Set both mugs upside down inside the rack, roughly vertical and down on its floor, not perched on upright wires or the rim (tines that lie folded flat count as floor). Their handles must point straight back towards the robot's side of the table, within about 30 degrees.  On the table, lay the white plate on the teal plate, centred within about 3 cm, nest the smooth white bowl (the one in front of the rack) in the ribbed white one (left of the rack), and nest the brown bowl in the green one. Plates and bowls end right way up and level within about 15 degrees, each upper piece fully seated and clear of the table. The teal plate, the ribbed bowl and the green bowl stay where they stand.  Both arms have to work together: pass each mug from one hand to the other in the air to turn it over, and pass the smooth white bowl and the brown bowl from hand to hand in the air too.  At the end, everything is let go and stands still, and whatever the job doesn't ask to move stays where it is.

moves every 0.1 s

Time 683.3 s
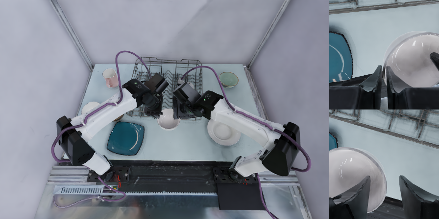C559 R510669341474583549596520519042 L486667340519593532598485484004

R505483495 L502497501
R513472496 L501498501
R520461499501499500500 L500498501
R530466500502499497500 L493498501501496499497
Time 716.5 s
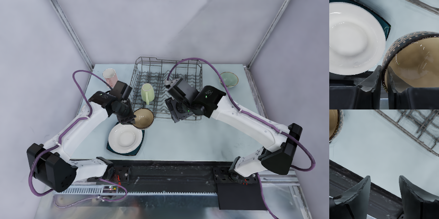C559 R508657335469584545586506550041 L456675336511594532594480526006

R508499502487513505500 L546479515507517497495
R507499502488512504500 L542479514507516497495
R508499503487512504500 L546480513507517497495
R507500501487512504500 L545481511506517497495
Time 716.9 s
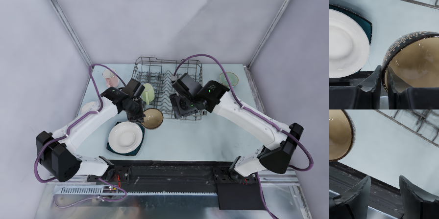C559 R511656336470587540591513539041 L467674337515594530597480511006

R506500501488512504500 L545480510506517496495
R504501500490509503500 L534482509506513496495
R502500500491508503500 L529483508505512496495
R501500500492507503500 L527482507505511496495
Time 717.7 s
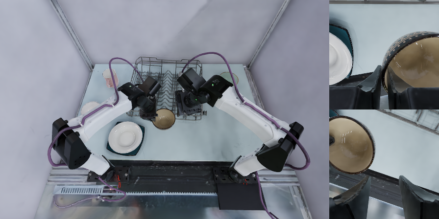C559 R514657337471590534594520526041 L480673339520594527598481494006

R500500501495504501500 L519484504504507495495
R501500501495504501500 L519484504503507495495
R501500502495505501500 L521484504503507495495
R501499502495505501500 L521484504503507496495
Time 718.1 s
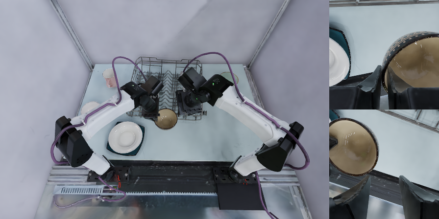C559 R515657337472590533595521523041 L483673339521594526598481490006

R500499502496504501500 L517485503503506496495
R499499501496503501500 L513485503504505496495
R499499501497502501500 L510485503504504496495
R499499501497502501500 L510485503504504496495
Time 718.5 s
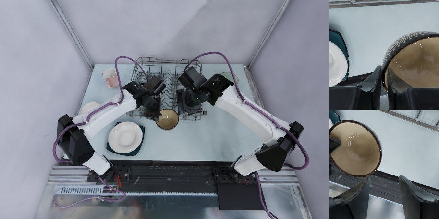C559 R515657337472590532595522522041 L484673339521594526598481489006

R499499501497502501500 L510485503504504496495
R499499501497502501500 L510485503504504496495
L509486502503504496495
L506489502502502497495
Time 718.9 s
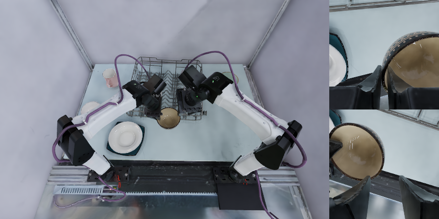C559 R514656337472591531595523520041 L486670340524593527597479486006

L503494501
L501497500
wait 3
R498503503501500500500
R497506504502500499500
R494512507
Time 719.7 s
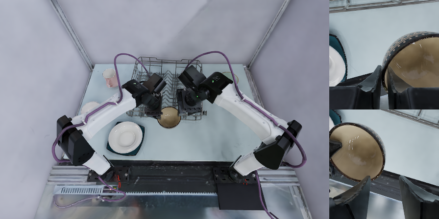C559 R514656337472591530595523520041 L487669340525593527596478485006

R493517509503501499500
R492519509503501499500
R494519507503501499500
R494516508503500499500
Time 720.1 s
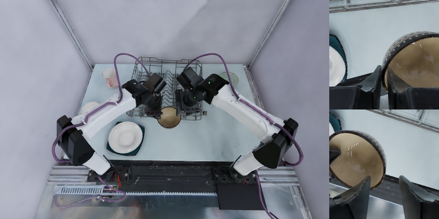C559 R513660339472591531595523519041 L487669340525593528596478485006

R495515507503500499500
R495515507
R496514505
R497514505
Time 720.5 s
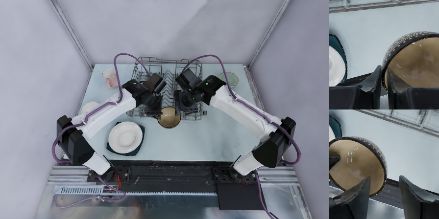C559 R512662340471590532595524519041 L487669340525593528596478485006

R497513505
R498512503
R499510502
R499509501
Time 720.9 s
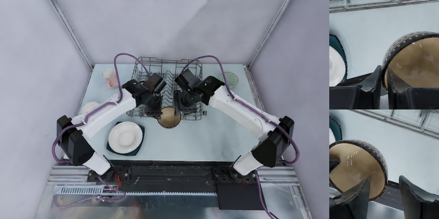C559 R511663341471590532595524519041 L487669340525593528596478485006

R500508501
R500508501
R500507501
R499504500
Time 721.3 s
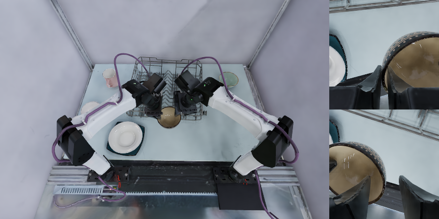C559 R511665341473590533596522519041 L487669340525593528596478485006

hold
hold
hold
R500500500500500500460
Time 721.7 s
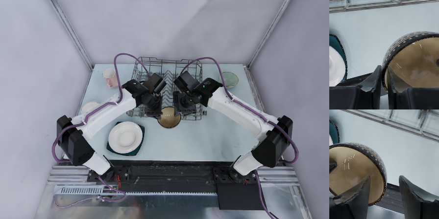C559 R511666341473590533596522519034 L487669340525593528596478485006

R501500500500500500460
R501500500500500500473
R501499500500501500495
R501499500500501500495
R501499500500500500495
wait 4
L500500500500500499537
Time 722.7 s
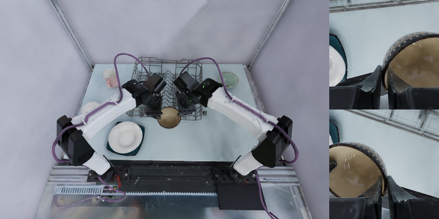C559 R511666341473590533596522520005 L487669340525593527596478485008

L500500500500500499537
L500501500500500500531
R499498500 L498502500
R498498500 L498502500
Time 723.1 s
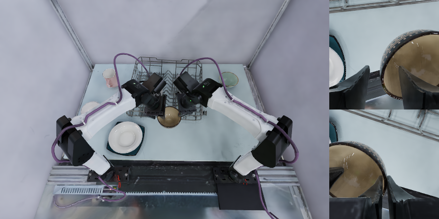C559 R511666341474590533596521520005 L488669340527592527596477485042

R498498500 L497502500
R498498500 L498502500
R498498500 L498502500
R498498500 L498501499
R498498500 L497492498
R498498500 L496482497
R499498501 L487470498
R500498501 L479464499
R500499501 L478474496
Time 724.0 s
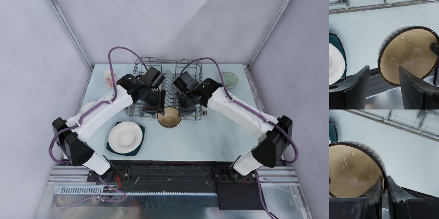C559 R511666341474590533596521520005 L486659341528591530596475485042

R507499506500502501496 L468483501498501503500
R513499510499504501497 L462491506498501504500
R515499512499505501497 L463494509499502504500
R522499516499506500497 L464498516500502504500
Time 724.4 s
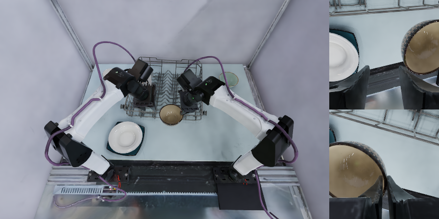C559 R514666344475591534597522515005 L476656345525592531597478488042

R527499517499506500497 L468502519502503503500
R532499520499507501496 L467506525502503503500
R525499515499505501497 L475506519502503502500
R526499516499504501496 L479509523503503502500
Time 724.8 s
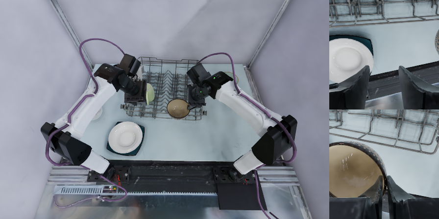C559 R523666351478591535597522505005 L466655351522591534597480488042

R528500516499504501496 L481513526503504502500
R534500520498506501497 L477517533503503502500
R529500518499505500497 L480518528501502503500
R527501518499505500497 L482522528500502503500
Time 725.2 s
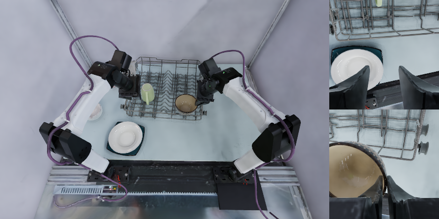C559 R534667357481591536597522496005 L459656359521589540598482488042

R526500519499504501497 L483525529500503503500
R531498524499506502497 L478525534501502503500
R525497519500505501497 L484522526500502503500
R525498520500505501497 L485523526500502503500
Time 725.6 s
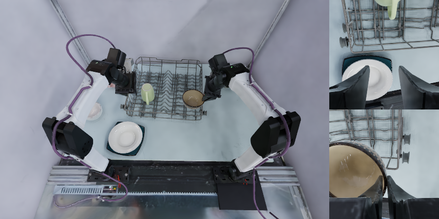C559 R543667364484592536597522487005 L453658367519588543598485489042

R524499519499504501497 L485522527501503502500
R529499523499506501497 L479522532502502502500
R537500527500508501497 L475524535502501502500
R537501526500508500497 L477524536502501503500
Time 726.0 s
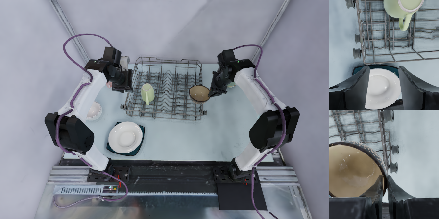C559 R553668372487592537595522478005 L446662375516587546599487489042

R534500524500507500497 L479522536502502502500
R533501525500507501497 L479520537503502502500
R534501525500507501497 L478517539504502502500
R535502524500508501497 L478514540505501502500
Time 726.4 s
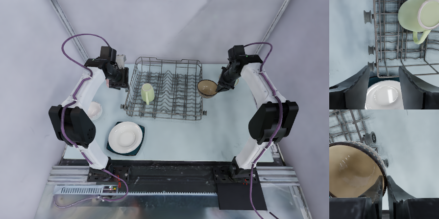C559 R564669380491592538592522469005 L438666383513587548599490490042

R535502525500508500497 L478514540505502502500
R535503524500508500497 L477516540505502502500
R534503524501507500497 L477517538505501501500
R536504524501508500497 L476517538505501501500
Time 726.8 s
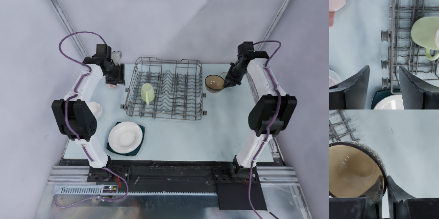C559 R575671389495592539589522459005 L431669393510584553599493491042

R537505523501508499497 L477517539505501501500
R537504524501509499497 L477516539505502502500
R537505524501509499497 L477516540505502502500
R538506523501510499497 L476517538505502502500
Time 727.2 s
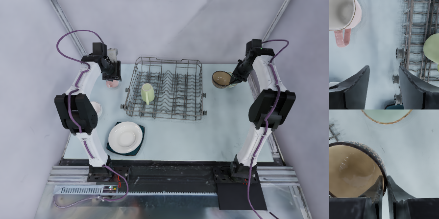C559 R586673397498592540585523452005 L424672403508582557600496492042

R536506521501509499497 L478517536505501501500
R527505514500508499497 L483515528503501501500
R522503511500507499497 L486514525503502501500
R518502509500506500497 L488513522502502501500
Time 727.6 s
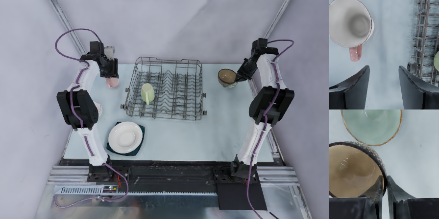C559 R595676403502591540581522446005 L418674410506580560600498493042

R517501509501506500497 L488513521502502500500
R518501508501507500497 L488514519
R516502506500506500497 L490515517501501500500
R513500506501505500497 L492514514
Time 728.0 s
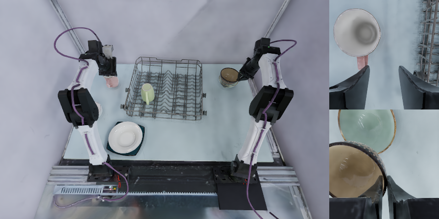C559 R599677405503591541579522443005 L415674414505579561600498493042

R511500505501505500497 L494514512
R510500504501505500497 L494513513501502500500
R511499505501505500497 L492513513
R512499506501505500497 L492514513
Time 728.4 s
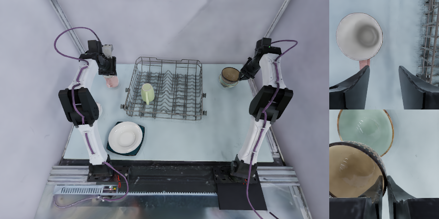C559 R601678407504591541578523442005 L414675416505578562600499493042

R510499504501504500497 L493513512
R507499501500504500497 L495513510
R504498500500503500497 L497513507
R503498500 L498513506
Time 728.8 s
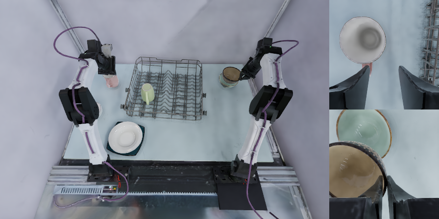C559 R602678407505591541577523441005 L413675417505578563600499493042

R503498501 L498513506
R503498501 L498512505
R503498501 L498508503
R503499500 L499502502
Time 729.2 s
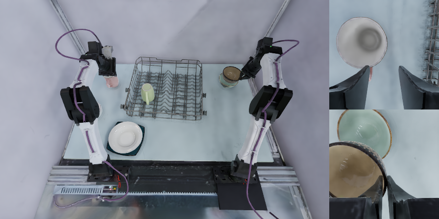C559 R603677408505591542577523440005 L413679418506579561600498492042

R502500499 L500497501
L501497501
L501498500
L501498500
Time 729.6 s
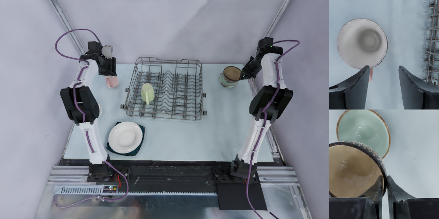C559 R603677408506591542576523439005 L413679418507578562600498491042

L501498500
hold
hold
hold
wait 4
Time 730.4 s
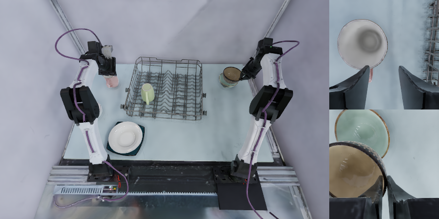C559 R603678407506591541576523439005 L413678418507578562600498491042

R500498501
R500498501
R501501505 L501501501
R502504508500500498497 L502503504501499500500
R504512516499500497497 L503507508
R506519523499500496497 L503512512
R504520518498500497497 L502513511
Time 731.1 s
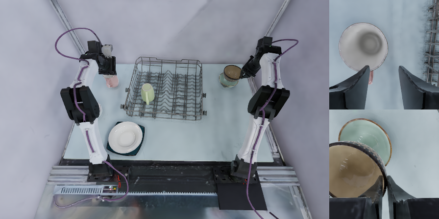C559 R606680412508590543576522439005 L413678420506577563600499491042

R503524511496500497497 L503517512
R500520508496499498497 L502519511
R500515511498499497497 L502517512
R499514511498499497497 L501515511
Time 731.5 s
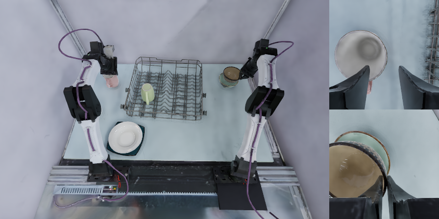C559 R607686416510591541576519438005 L413682423507577563600499491042

R497515506497498498497 L501515509
R496514503497498498497 L501513508
R495513501497498499497 L501513508
R496512501498498499497 L501513508
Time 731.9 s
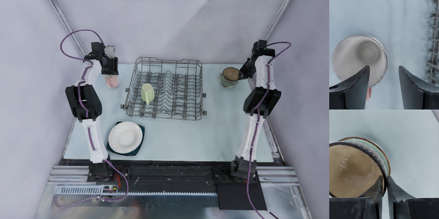C559 R608689417511591540576518437005 L413683425507577563600498491042

R496512502498498499497 L501513507
R496514502498498499497 L500513506
R496511502 L500513506
R496510502 L500511505
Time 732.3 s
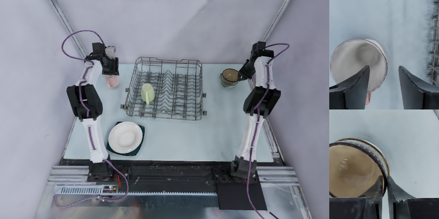C559 R608693417511592538576517437005 L414685426507577563600498491042

R496507502 L500509505
R497496504502498498497 L500508503
R498493505502498498497 L500508503
R499494504502499498497 L500508502
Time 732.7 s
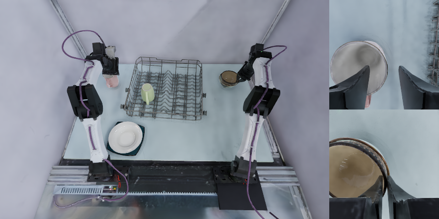C559 R607694417510592537576517437005 L413685427507577563600498491042

R499493503502499498497 L500508502
R498495502 L500508501
R498495502 L500505501
R499496502 L500502501
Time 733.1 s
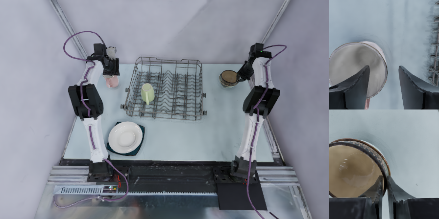C559 R607694417511592538576516437005 L414687427506578563600498492042

R499496501
R500496500
R500496500
R500496500
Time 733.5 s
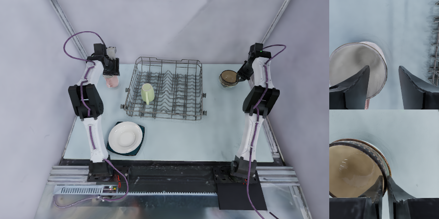C559 R607694417511592538577516438005 L414687427506578563600498492042

R500496500
R500496500
R500496500
R500496500
R500496500
R500497500
R500498500
hold
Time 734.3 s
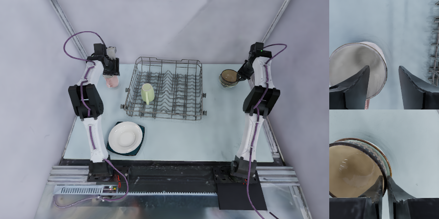C559 R607693418511591539577517438005 L414687427506578563600498492042

hold
hold
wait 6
R500501500499500500527 L500500499500500501460
R500501500499500500527 L500500499500500501460
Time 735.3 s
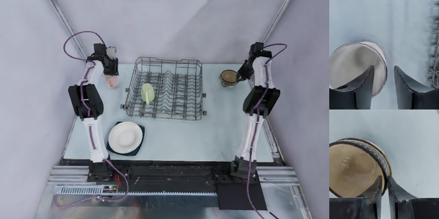C559 R607692418512591540577517438018 L414687427506577563600499493016

R500501499499500500523 L500500499500500501472
R499510496497500501500 L500501498
R498515493495500501500 L500501498
R498513494495500501500 L500501498
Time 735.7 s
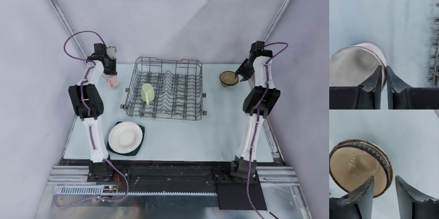C559 R607691418512591540577517438030 L414687427505577563600499493005

R499508497 L500501498
R499506498 L500501498
R500508500 L500501498
R500509499 L500501498
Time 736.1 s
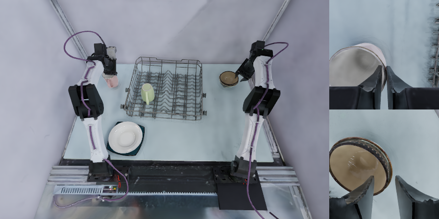C559 R607691418512591540577517438030 L414687427505577563600499493005

R499507498 L500501498
R498497494 L500497498
R496485490 L500493498
R487474481502498503500 L503480498501499498496
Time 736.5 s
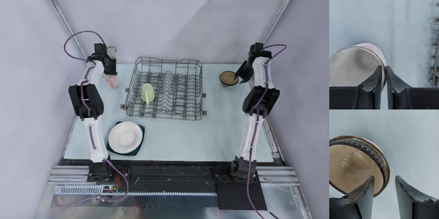C559 R606695415510593535577515437030 L414687427505577563600500493005

R479459475506497505500 L506467499503499496496
R470446477512495507500 L512454498506498493496
R466441483518494508500 L517442500510498490496
R463450486518493510500 L521430504514497488496
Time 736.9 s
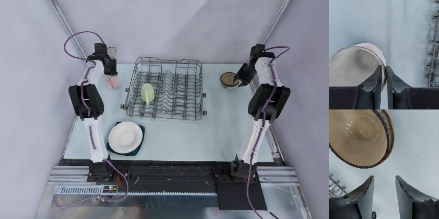C559 R598686404503593537578521441030 L415687426506579561600496495005

R473469495514495508500 L519431504514498489496
R472477497513494509500 L522422505518499488496
R481484502511496507500 L516428506517499491496
R473483493511495509500 L519423505519499488496
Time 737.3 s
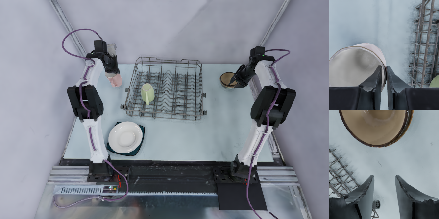C559 R591684400493591541579530446030 L420679425511576564599488497005

R467474491514494510500 L523421506521498486496
R473472494513496509500 L520430506519499488496
R469468494514495510500 L525425506520499486496
R468469495515495511500 L528420507522500484496
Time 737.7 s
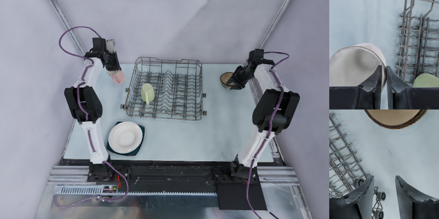C559 R583681395484587546579540453030 L425672425516571569598479499005

R474479493511496510500 L523428506520500486496
R472478492511496510500 L524425505520500486496
R470475493513496511500 L527420504521500484496
R475479494511497509500 L522428504519501486496
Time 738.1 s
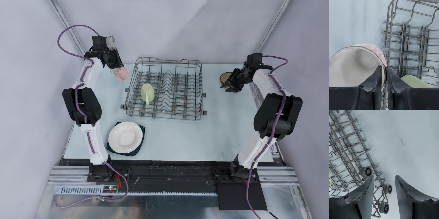C559 R575680390474583549577548458030 L431665424522564573595468499005

R470475491512496511500 L527423500520501484496
R480476499511497508500 L520430502519502487496
R478479494510497509500 L522429501519501486496
R472477491511496511500 L527423498520502483496
